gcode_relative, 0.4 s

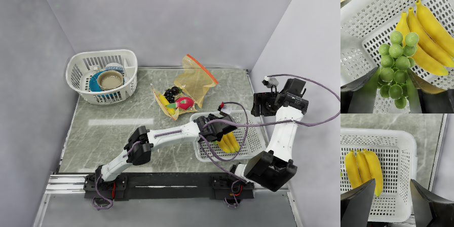R 270 -411 241, 60 7 -80, 11 -99 -1, 54. L 214 -213 145, 60 -33 -73, -48 -88 1, 42. Camera -174 12 962, 51 -2 -86, -1 -100 1

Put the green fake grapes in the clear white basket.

T1 G91 G1 X0.0 Y0.0 Z0.0 A0.0 B0.0 C0.0 S54.9
T2 G91 G1 X0.2 Y-0.1 Z-34.6 A0.5 B1.6 C2.8 S0.0
